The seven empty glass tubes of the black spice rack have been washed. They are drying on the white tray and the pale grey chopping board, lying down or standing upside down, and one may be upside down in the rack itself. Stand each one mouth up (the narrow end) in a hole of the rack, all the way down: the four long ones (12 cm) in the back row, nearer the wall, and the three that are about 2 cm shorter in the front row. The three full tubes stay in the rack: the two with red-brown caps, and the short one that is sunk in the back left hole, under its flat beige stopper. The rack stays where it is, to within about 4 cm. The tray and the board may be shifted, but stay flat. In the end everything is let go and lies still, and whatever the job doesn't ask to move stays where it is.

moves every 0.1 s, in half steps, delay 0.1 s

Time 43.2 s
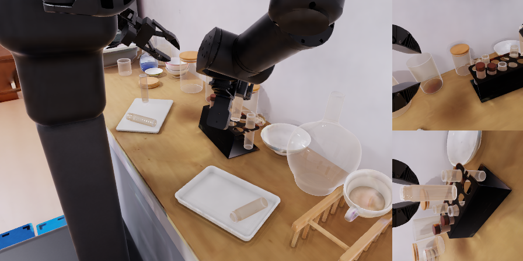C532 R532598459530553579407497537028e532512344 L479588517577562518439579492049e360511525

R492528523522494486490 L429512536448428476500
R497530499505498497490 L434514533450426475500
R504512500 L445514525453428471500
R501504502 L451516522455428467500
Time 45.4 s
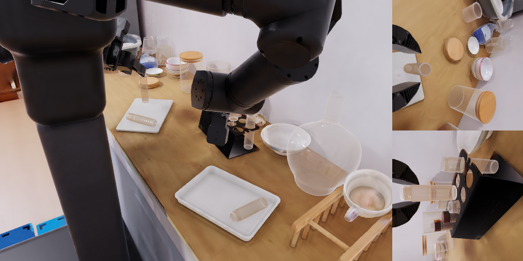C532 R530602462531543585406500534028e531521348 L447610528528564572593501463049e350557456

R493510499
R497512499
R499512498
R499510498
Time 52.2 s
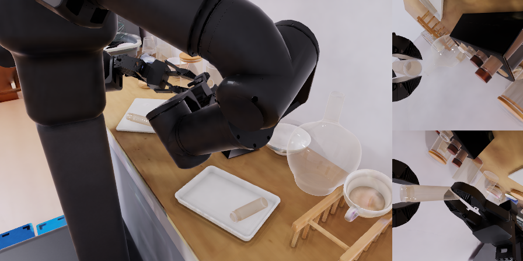C532 R511586453519503598445417513028e520536333 L502597466592512463533425558028e366569472

L500500500500498500523
L500500500500498500523
L484506517500500500519
L470514532500500500508
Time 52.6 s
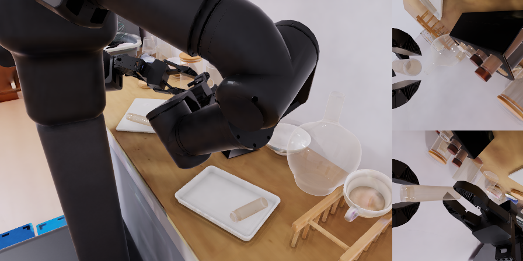C532 R511586453519503598445418513028e520536333 L501596467592511464532425558048e365568474

R506494490 L464522542
R512490480 L463520540
R515488476 L470522537513502502489
R512488475 L477528533523506506488
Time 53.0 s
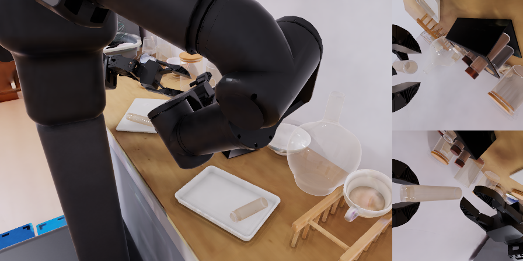C532 R512585450519503598445418513028e520534331 L495600474592513464532424556048e363566478

R516480475495498496490 L472542540543514509491
R522474477489498492490 L465556548562520510500
R539470502473494478490 L460556553574522506500
R549470524457488466490 L457556546577528504500
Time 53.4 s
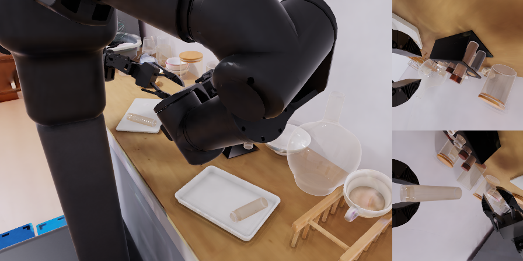C532 R517582447516514598439424521028e520524325 L487612484586535462543411513039e360561487

R559470550452486458490 L450552538578532501500
R556484570450484454490 L446546536579536499500
R546496586450482454490 L436538525577542495500
R547510591449482455490 L431530519575548492500
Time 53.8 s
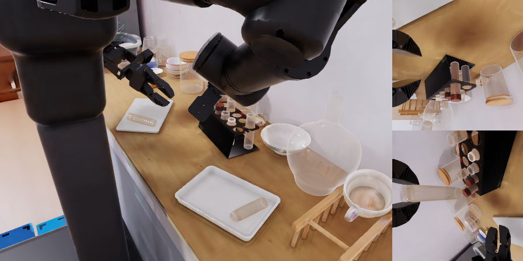C532 R527582459515547587417458537028e527510334 L476623492577556468536422450039e355553495

R541532589447482456490 L423522512574552490500
R543548588450484457490 L417514506571556489500
R527552558466488471490 L411510495566562487500
R517544532482494483490 L409508492563566487500e464422513
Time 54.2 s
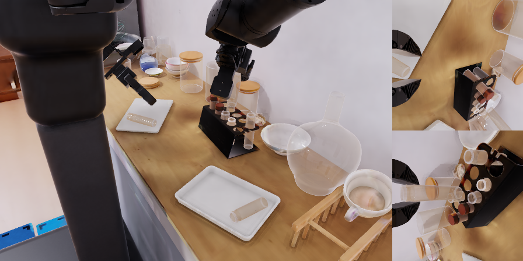C532 R533590474521568571407492536028e535502359 L462626496571565472505456410039e348541500

R511538508489498492490 L413514490557566488500e474438511
R503522501495498496490 L419520489550564487500
R503510496 L448524492530542493500
R499506498 L471524493513520500500
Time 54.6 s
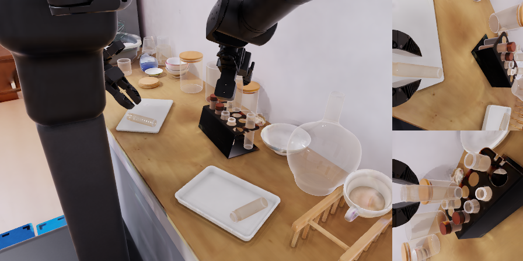C532 R535596477524571567406500534028e535502368 L447629496565570469460496408039e344529503

L493510495506510499500
L501502497
L501500497
hold
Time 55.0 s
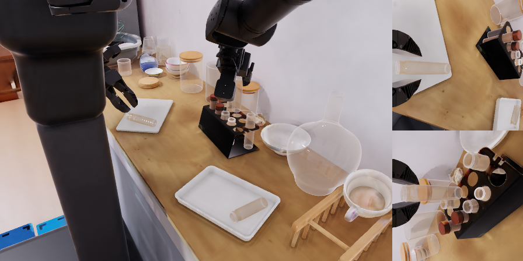C532 R535596476524571566406500534028e535503368 L445631495563571468455501411039e344528504

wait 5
R500504500
R499508498
R499510498
R500508500
R500508500
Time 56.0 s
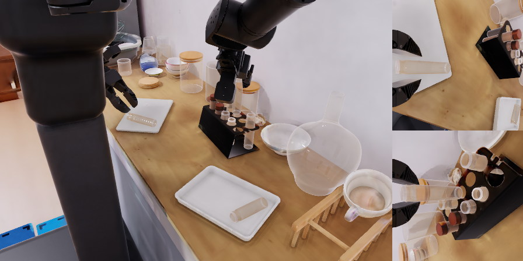C532 R535598476524571566406501534028e535504368 L445631495563571468454501411039e344528504

R500508500
R500510500
R498510501
R497510499
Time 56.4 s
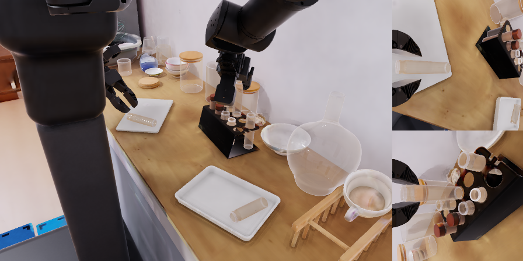C532 R535600476525571566406501534028e535505369 L445631495563571468454501411039e344528504

R497508499
R500512500
R499520498
R496516497
